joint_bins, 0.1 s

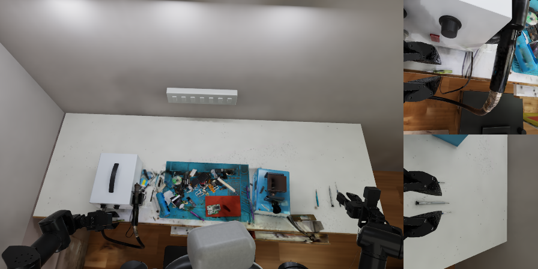R joints 22 -45 -43 -109 -32 62 29, 392 -600 137, 66 -2 -75, -1 -100 2, 31. L joints 136 82 85 -94 18 -21 -29, 246 465 15, 18 -40 -90, -98 -13 -14, 22. Camera 65 32 1353, 45 3 -90, 5 -100 -1

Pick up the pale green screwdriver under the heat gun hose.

128 128 128 128 128 128 128 89 128 129 128 130 129 127 127 35
